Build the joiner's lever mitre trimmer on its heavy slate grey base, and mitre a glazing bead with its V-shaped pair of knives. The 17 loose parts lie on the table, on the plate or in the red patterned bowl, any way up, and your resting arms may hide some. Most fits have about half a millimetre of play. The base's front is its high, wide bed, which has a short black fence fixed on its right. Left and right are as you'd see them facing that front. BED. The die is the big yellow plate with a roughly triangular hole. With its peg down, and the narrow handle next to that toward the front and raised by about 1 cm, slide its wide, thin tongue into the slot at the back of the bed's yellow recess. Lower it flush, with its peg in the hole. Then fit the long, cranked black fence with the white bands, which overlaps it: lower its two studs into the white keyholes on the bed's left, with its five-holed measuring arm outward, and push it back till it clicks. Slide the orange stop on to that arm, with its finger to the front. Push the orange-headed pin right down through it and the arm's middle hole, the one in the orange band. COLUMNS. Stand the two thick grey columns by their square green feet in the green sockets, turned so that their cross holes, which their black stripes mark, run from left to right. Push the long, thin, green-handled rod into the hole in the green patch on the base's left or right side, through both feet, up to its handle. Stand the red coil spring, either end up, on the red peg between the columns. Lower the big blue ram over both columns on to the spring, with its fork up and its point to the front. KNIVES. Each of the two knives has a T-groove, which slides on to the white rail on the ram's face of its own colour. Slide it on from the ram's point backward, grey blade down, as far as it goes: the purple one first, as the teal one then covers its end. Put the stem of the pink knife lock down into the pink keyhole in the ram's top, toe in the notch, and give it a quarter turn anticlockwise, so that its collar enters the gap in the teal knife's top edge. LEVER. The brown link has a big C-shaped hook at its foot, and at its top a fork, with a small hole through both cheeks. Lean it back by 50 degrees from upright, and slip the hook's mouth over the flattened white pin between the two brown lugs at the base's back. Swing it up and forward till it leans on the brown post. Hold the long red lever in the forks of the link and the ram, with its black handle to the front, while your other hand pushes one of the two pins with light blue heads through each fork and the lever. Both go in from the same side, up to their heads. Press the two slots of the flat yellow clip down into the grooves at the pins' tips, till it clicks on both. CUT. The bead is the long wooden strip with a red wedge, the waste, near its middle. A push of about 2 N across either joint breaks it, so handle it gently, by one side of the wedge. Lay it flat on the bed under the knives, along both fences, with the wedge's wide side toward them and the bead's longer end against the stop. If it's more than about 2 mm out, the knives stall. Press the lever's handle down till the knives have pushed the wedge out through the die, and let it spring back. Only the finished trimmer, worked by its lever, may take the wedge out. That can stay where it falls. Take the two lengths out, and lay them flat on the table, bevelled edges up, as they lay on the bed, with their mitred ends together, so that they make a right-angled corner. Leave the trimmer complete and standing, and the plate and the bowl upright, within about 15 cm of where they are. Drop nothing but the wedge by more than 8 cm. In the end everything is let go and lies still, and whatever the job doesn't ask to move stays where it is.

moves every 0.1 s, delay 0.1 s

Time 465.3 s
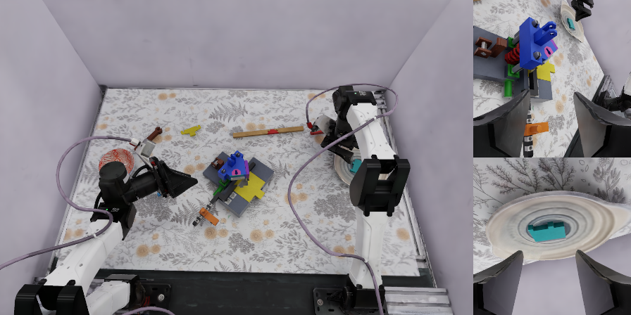C563 R597711362521598496555492583060 L469680329583517553548429449051

R503504487489489498500
R503506487489490498500
R503506486489490499500
R502505487490491499500
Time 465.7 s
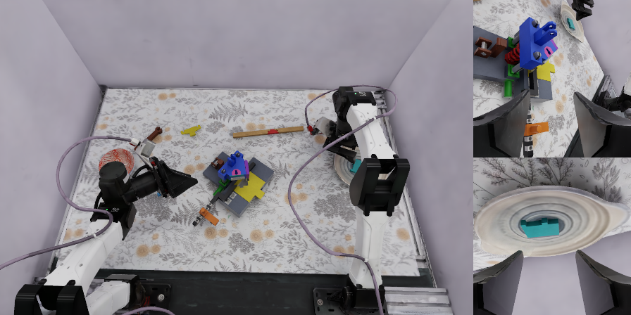C563 R599711362525597495548492587060 L469680329583517553548429449051

R500503487491493500500
R498503486491495500500
R496504485492496501500
R496504485492496501500
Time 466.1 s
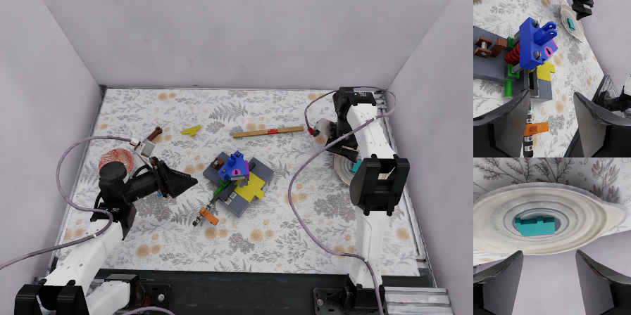C563 R600711363527596495544492589060 L469680329583517553548429449051

R495504485492497502500
R495503484492497502500
R495502485492497502500
R495501486493498502500
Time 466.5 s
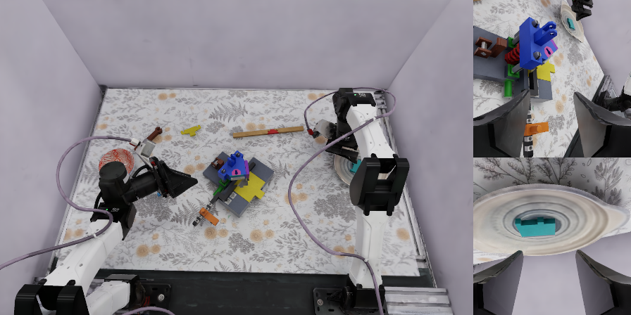C563 R601712362527596493543494590060 L469680329583517553548429449051

R495498490495499502500
R496498494
R497498497
R498498500
